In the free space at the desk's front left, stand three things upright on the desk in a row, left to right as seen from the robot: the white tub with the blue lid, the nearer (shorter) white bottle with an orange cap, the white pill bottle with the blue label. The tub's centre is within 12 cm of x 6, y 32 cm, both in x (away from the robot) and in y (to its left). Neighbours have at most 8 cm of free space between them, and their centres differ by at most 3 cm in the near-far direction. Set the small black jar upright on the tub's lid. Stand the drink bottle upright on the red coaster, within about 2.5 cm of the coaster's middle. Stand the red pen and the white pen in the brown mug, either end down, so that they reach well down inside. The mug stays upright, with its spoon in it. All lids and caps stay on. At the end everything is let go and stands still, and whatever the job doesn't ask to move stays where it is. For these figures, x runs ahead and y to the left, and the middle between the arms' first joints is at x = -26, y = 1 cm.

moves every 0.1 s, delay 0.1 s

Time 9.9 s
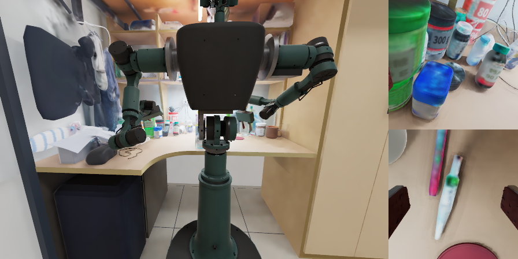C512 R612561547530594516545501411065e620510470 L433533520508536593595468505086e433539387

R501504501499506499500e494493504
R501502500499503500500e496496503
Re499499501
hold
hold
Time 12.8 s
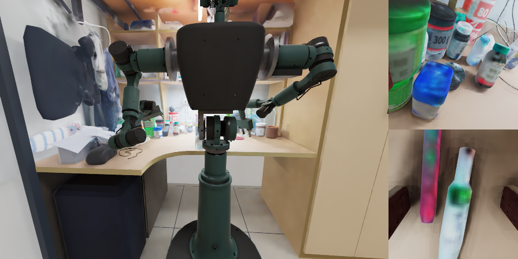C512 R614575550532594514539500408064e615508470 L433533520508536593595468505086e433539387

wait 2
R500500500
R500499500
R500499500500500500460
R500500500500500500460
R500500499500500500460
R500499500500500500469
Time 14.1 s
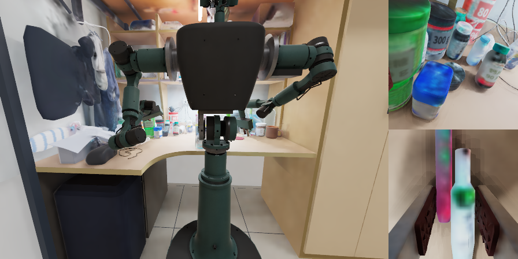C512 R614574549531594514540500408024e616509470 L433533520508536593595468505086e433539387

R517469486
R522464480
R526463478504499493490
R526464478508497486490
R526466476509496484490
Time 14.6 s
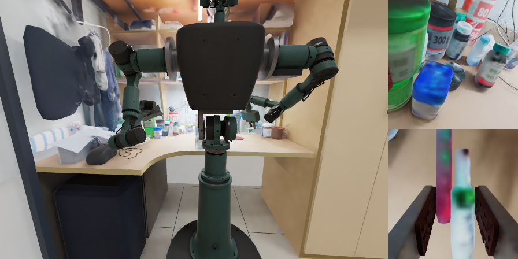C512 R624556541537591518542501409025e628515465 L433533520508536593595468505086e433539387

R527466476509496484490
R527468477509496484490
R527466477509496484490
R527467476509496485490
R528466475509496485490
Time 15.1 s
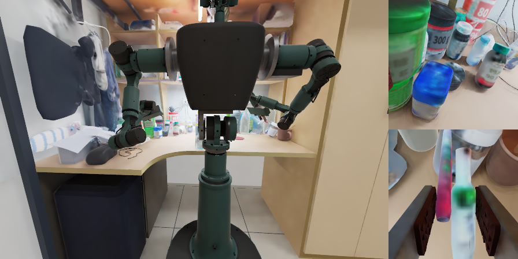C512 R639536527561569538550503414025e640521456 L433533520508536593595468505086e433539387

R516481486505498491490
R504495497
hold
hold
hold
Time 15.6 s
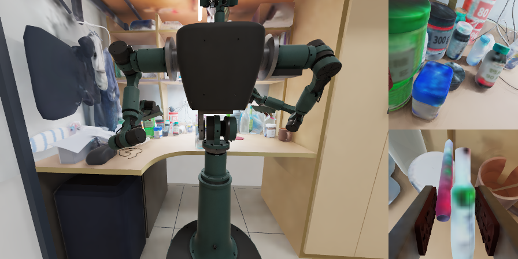C512 R643531523566563542551503414024e646522453 L433533520508536593595468505086e433539387

hold
R495501497499500501490
R489502494498500502490
R487502494
R487501494498499502490
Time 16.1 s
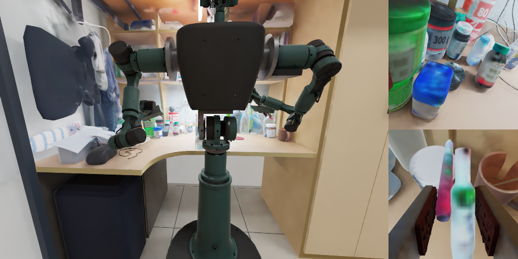C512 R640532521565564541552502414024e644523454 L433533520508536593595468505086e433539387

R487501493498499503490
R489502494
R489503494498500502490
R488503494497500502490
R487503494498499502490
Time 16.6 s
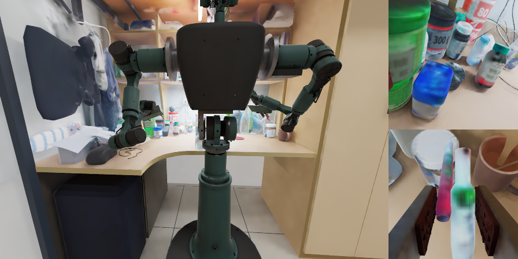C512 R633533518562568539553501415024e639524454 L433533520508536593595468505086e433539387

R488503494498499502490
R488503494498500502490
R489502494499500502490
R490505495498500503490
R490509495498499504490
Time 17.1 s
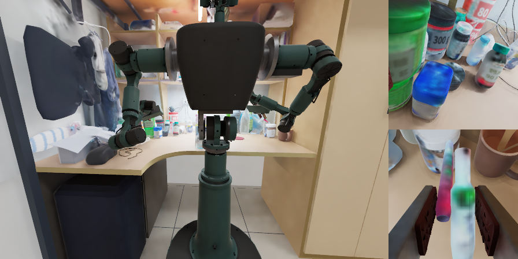C512 R628534515559572537553500415024e635525454 L433533520508536593595468505086e433539387

R491510495498499503490
R490510494497500503490
R490509494498500503490
R492508495498500503490
R493510497498500503490
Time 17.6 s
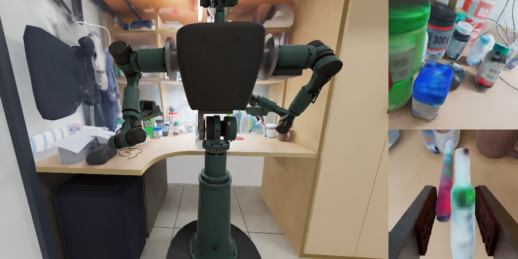C512 R623539512554576535554500416024e632527452 L433533520508536593595468505086e433539387

R494512497498500504490
R495513496497500504490
R495513497497500504490
R495513497498500504490
R495511497498500503490
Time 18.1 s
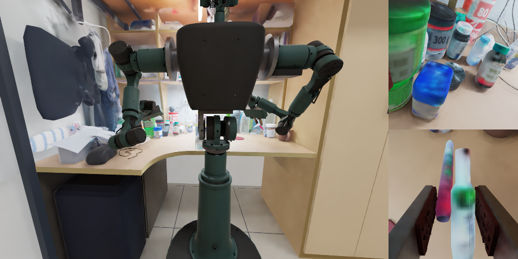C512 R620545510549582531554500416024e631528449 L433533520508536593595468505086e433539387

R496512497498500503490
R496513498498500504490
R496514498498500504490
R497513497498501503490
R496514497498501503490
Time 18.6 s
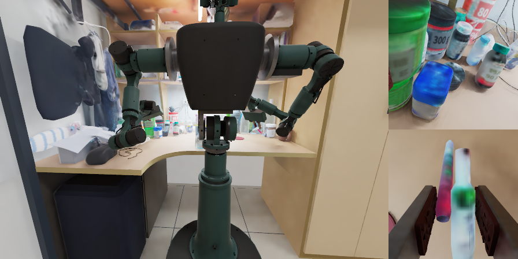C512 R618553509543586527554500416024e631531446 L433533520508536593595468505086e433539387

R496512498498500503490
R497512498498500503490
R497513498498500503490
R496513497498500504490
R496513497498500504490
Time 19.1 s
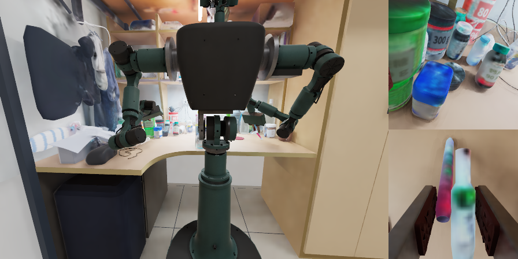C512 R616559508538589524554500416025e631532443 L433533520508536593595468505086e433539387

R497512498498500503490
R498510498498500502490
R498508498498500502490
R498508498
R498508498499500501490
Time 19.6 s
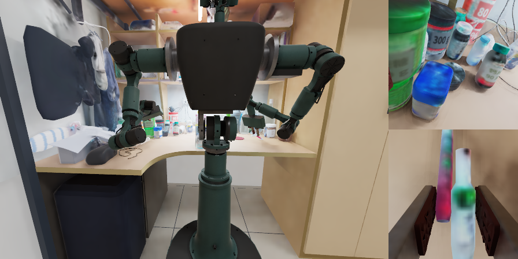C512 R614564507534592521554500416025e631533441 L433533520508536593595468505086e433539387

R498507499
R498506499499500501490
R498506499
R498505499500500501490
R498504499
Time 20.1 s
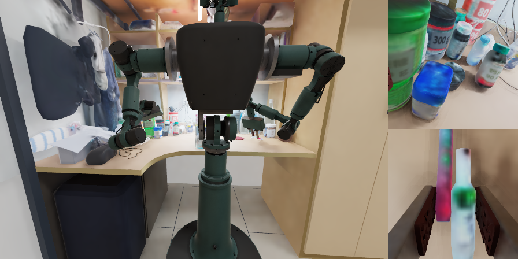C512 R614568506533592520554499416025e630534440 L433533520508536593595468505086e433539387

R499504499499500501490
R499504499
R499504499
R499503499
R499503499500500501490
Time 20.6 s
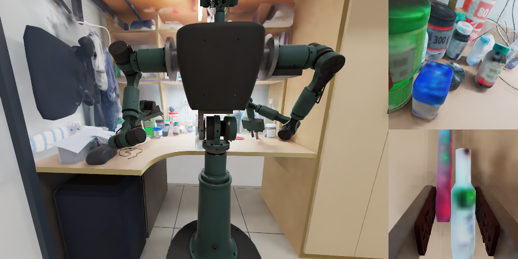C512 R613570506531593520554499416025e630534439 L433533520508536593595468505086e433539387

R499502499
R499502499
R499503500
R499503500499500501490
R499503499
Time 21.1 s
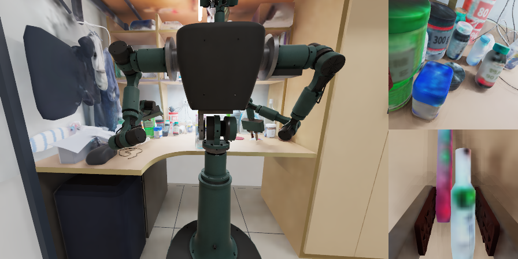C512 R612571505530593519554500416025e630535438 L433533520508536593595468505086e433539387

R499502499
R499502500
R499503500
R500503499
hold
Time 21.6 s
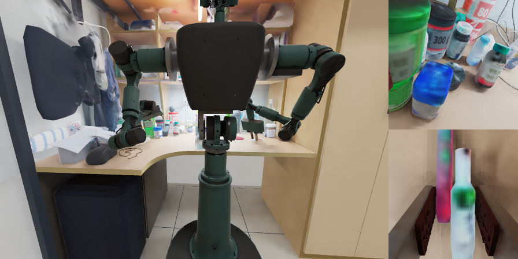C512 R612572505530594519554500416024e630535438 L433533520508536593595468505086e433539387

hold
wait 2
R499501500500500501490
R499502500
R500503500
R500503500
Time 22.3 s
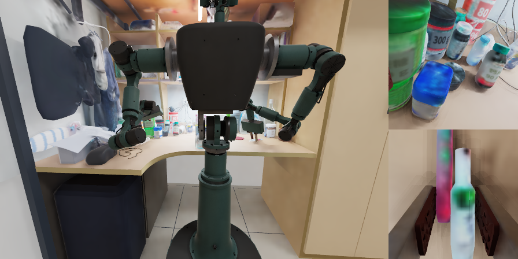C512 R612573505529594519554500416024e630535437 L433533520508536593595468505086e433539387

R500503500
R500503500500501501490
R500502500
R500502500
R500503500
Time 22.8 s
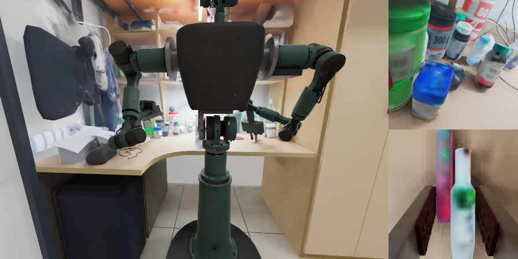C512 R612574505529594519554501416024e631535437 L433533520508536593595468505086e433539387

R500503500
R500503500
R500503500
R500502500
R500500500
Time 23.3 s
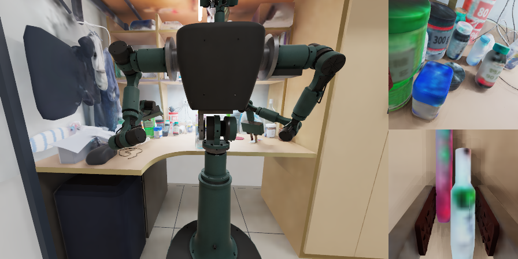C512 R612575505528594519554501416024e631536437 L433533520508536593595468505086e433539387

hold
R500500500
R500499499
R500498499
hold
hold
R500499499
R500499500500500500514
R500500500500500500510
R500500500500500500505
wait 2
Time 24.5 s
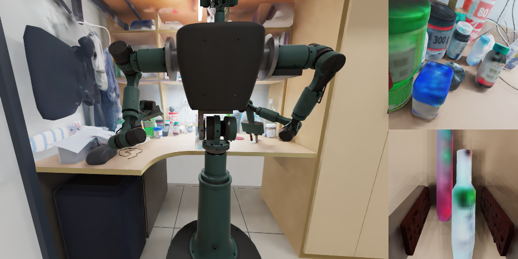C512 R612575505529594519554500416035e631535437 L433533520508536593595468505086e433539387

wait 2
R514484509
R528467518500499499500
R536464524
R539467526
R523482515
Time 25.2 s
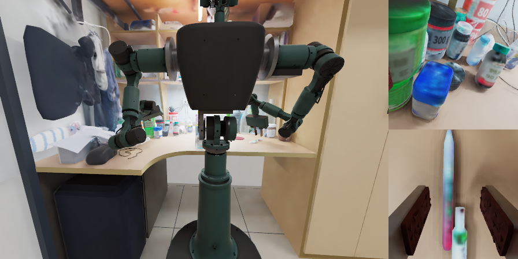C512 R625561514529594519554500416034e636531444 L433533520508536593595468505086e433539387

R505495503
hold
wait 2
R500514503498501503500e497502498
R501542506494502509500e493507492
R501549504494501510500e492508490
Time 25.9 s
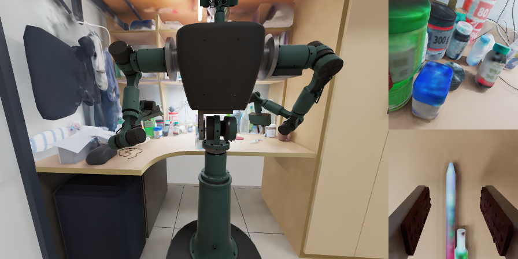C512 R628568517524596515553500415034e638530446 L433533520508536593595468505086e433539387

R500525501497501505500e496504494
R500505500
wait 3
R500501500
R500503500
R500503500
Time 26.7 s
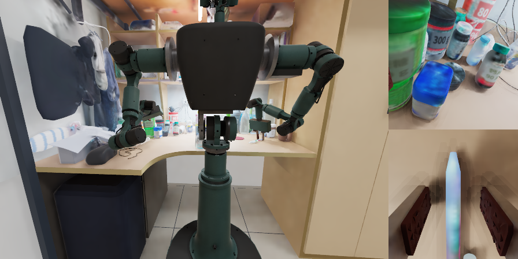C512 R628574517520597512552500415034e636532444 L433533520508536593595468505086e433539387

R500503500
R500502500
R500502500
R500503500
R500503500
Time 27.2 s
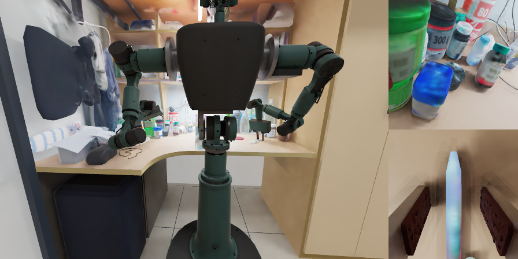C512 R628575517520597512552500415033e636532443 L433533520508536593595468505086e433539387

R500500500
R500500500
R501502498
R500499499
R500498499
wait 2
R500499500
R500499500500500500468
R500500500500500500468
R499500500500500500482
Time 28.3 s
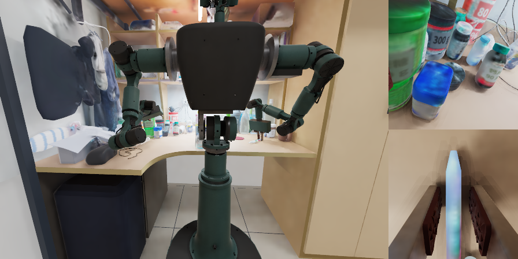C512 R627575517520597512552500415010e636532444 L433533520508536593595468505086e433539387

R500499500500500500492
R500500500500500500492
R500500500500500500492
R503487502
R507475504
R515464509
R520457512
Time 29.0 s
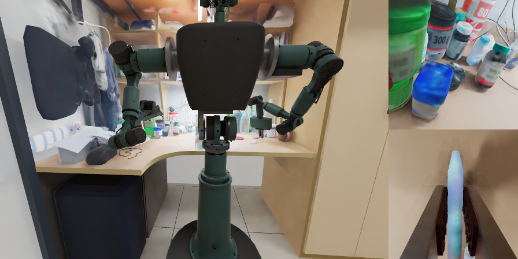C512 R631566518519597511552499415009e637529448 L433533520508536593595468505086e433539387

R524454514504502493492
R525456514507504485492
R526458513507504483492
R526457514507504483492
R528456515508504483492
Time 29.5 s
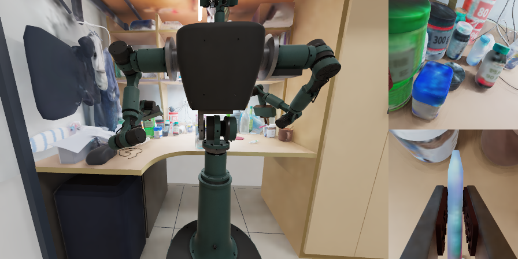C512 R644543525542588519547497412009e641521457 L433533520508536593595468505086e433539387

R527457515508504484492
R515476508504503491492
R504494502
hold
hold
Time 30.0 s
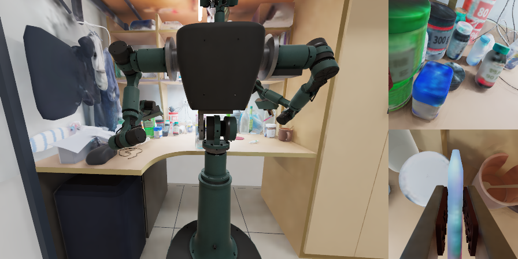C512 R651531530556580524543497410009e643517461 L433533520508536593595468505086e433539387

hold
R501499503503498500492e500505496
R506497508509494500492e500515485
R515492511515491498492e500524474
R524485507517491495492e499527468
R529482500515494493492e499525468
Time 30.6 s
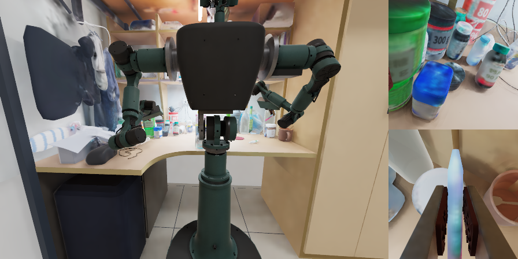C512 R656528533554573541551509415009e643522455 L433533520508536593595468505086e433539387

R522486497510498495492e499515479
R509494498504499498492e499506491
R502499499
hold
hold
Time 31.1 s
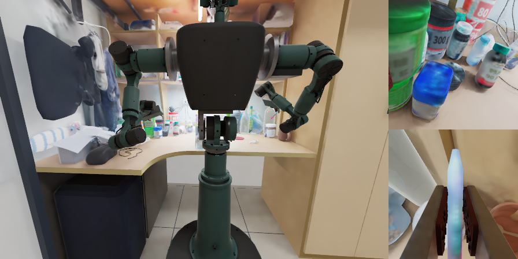C512 R663524532556565552556516419009e643529446 L433533520508536593595468505086e433539387

hold
R501501501e499502498
R504504501503500497492e496507490
R508507499506499494492e494515477
R512509496507498492492e492519467
R515509493508498489492e489521459
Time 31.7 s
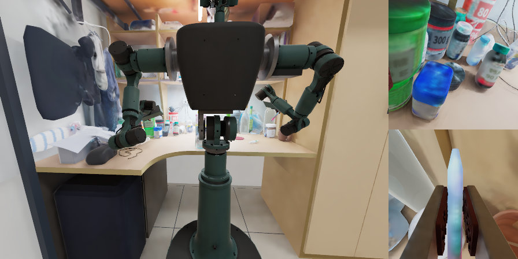C512 R667526532560556557558518421009e641534437 L433533520508536593595468505086e433539387

R515507488508497486492e488520452
R513505484507496484492e488518448
R511502482505495483492e488513449
R507502480503495483492e488509452
R503501482501495485492e489505458
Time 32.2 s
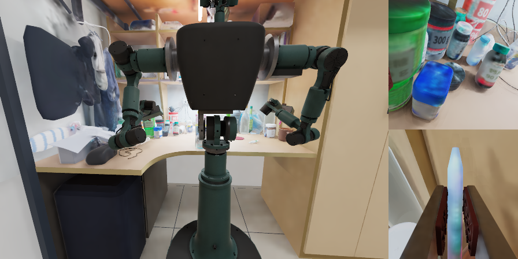C512 R673527524568529568569508428009e635542414 L433533520508536593595468505086e433539387

R500500486500495488492e492503468
R499501491500497493492e496501481
R500501496e498500493
hold
hold
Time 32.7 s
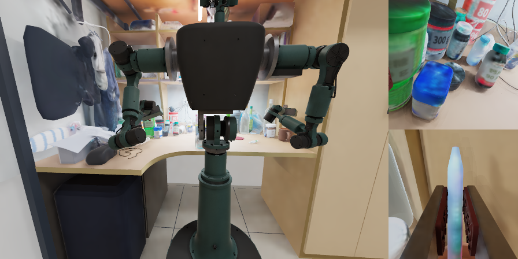C512 R673527520567521571572501431009e633543402 L433533520508536593595468505086e433539387

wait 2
R500506501e500500500
R500520501e502500495
R501535501e504499491
R500544500e505499489
R500542498e505499490
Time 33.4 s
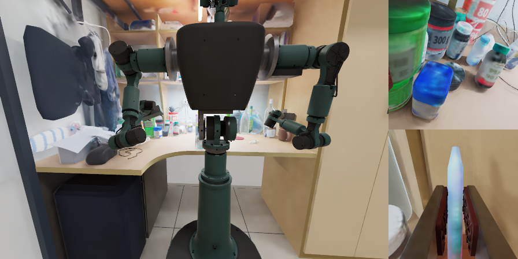C512 R673537521567520571572501431009e633543400 L433533520508536593595468505086e433539387

R500529498e503499494
R500512499e501500498
R500502500
hold
hold
